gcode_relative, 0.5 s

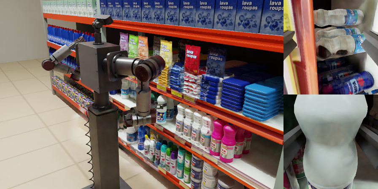R 406 -97 172, 99 14 -9, 14 -99 -1, 64. L 312 457 256, 93 -2 -38, -38 0 -93, 82. Camera -766 -1443 892, 55 76 -34, 81 -59 0

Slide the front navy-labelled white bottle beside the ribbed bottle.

T1 G91 G1 X1.4 Y-26.9 Z-0.2 A-0.1 B-0.1 C-1.2 S23.6
